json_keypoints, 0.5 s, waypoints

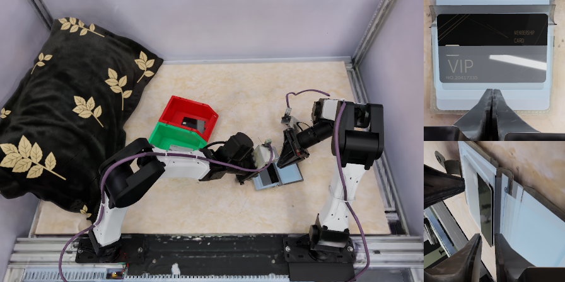R 271 -223 37, -18 79 -58, 14 -56 -82, 12. L 239 -142 26, 18 -73 -66, -97 -24 0, 0. Camera -161 -34 953, 49 4 -87, 0 -100 -4
{"right": {"points": [293.2, -318.9, 106.5, 269.2, -214.4, 50.2, 273.7, -232.6, 23.9]}, "left": {"points": [217.6, -53.5, 104.6, 229.1, -143.9, 25.9, 248.6, -139.2, 25.9]}}

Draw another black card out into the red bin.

{"right": {"points": [292.6, -315.4, 103.4, 267.7, -210.7, 48.0, 271.8, -228.9, 21.2]}, "left": {"points": [219.6, -58.0, 106.5, 231.9, -149.3, 29.0, 251.3, -144.5, 29.0]}}
